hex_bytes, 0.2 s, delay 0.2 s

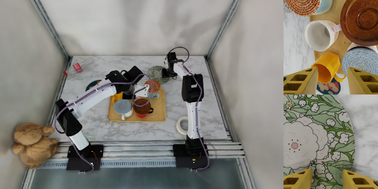R 195 936 737, -9 92 37, 98 3 18, 35. L -49 741 463, 14 91 38, -6 39 -92, 34. Camera 951, 0 85 52, 100 0 0

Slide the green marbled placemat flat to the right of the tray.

7219227BF7D47938949DCA8384290971C835830A04
